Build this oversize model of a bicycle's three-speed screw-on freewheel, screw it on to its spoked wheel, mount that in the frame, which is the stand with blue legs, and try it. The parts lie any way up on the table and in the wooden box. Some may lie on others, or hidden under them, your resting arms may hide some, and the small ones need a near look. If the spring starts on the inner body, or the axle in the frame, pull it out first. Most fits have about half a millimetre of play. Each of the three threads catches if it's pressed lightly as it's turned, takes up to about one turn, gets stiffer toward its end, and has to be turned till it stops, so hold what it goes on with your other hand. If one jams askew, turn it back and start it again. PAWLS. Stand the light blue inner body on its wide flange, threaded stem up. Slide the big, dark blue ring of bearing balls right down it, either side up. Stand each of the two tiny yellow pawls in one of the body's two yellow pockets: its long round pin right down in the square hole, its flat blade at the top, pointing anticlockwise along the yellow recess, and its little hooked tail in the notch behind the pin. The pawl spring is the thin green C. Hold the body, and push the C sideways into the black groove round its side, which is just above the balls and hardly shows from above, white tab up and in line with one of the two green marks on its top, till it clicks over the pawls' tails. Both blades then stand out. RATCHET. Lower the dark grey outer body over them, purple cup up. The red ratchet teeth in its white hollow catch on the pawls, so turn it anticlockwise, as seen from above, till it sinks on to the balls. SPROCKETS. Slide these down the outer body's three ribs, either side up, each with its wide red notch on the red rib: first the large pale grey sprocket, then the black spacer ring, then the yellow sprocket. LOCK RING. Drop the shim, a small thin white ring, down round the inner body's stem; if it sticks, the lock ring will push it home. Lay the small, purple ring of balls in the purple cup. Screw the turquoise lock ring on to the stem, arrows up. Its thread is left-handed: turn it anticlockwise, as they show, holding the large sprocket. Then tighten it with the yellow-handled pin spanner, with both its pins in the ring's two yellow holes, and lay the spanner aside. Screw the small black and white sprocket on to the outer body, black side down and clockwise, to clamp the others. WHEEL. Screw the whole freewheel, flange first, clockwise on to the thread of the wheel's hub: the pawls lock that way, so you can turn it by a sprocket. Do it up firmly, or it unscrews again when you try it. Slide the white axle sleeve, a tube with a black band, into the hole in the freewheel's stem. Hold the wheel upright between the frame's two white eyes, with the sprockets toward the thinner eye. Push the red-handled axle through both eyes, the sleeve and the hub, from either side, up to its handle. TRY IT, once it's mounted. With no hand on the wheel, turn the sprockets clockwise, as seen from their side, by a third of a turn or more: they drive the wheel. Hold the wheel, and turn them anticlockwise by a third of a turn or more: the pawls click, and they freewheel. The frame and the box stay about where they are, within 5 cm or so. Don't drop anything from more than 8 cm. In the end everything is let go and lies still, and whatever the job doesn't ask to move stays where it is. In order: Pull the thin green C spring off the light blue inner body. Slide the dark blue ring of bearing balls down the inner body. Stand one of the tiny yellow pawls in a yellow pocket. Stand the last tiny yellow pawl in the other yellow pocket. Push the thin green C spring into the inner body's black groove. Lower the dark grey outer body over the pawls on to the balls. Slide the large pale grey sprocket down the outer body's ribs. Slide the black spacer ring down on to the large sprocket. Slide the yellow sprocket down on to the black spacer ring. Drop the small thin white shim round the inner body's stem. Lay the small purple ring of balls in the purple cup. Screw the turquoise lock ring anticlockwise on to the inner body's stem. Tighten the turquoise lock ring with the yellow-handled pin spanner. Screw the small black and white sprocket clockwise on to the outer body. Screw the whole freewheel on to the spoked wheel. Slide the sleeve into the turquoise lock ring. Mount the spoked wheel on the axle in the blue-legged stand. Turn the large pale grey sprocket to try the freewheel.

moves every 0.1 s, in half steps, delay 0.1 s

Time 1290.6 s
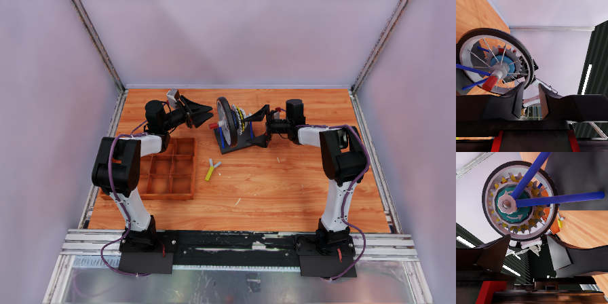C559 R513700393406525524514590459087 L482679401585500553500400500036

R525480496538502514500
R525486496538504514500
R524492499534504512500
R524496499525504509500
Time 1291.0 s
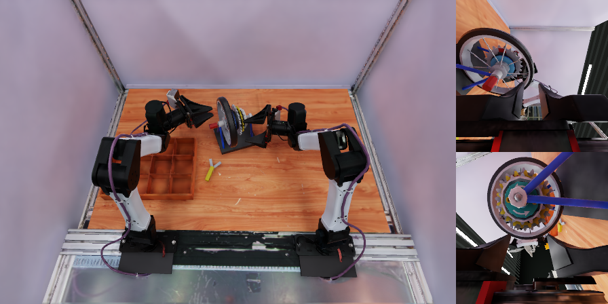C559 R513699392405516528508596474087 L482679401585500553500400500036

R522498503515504506500
R524498502508504504500
R524500502
R524506502
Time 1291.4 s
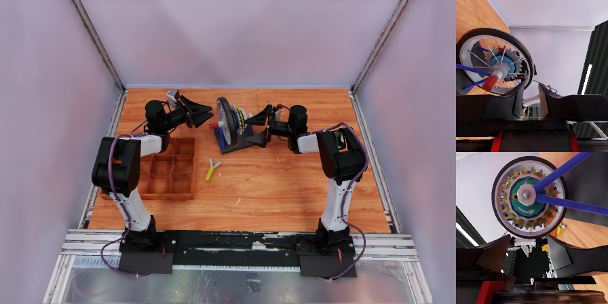C559 R513698392405511529506598482087 L482679401585500553500400500036

R524508502
R521506501
R513502500
R503500498
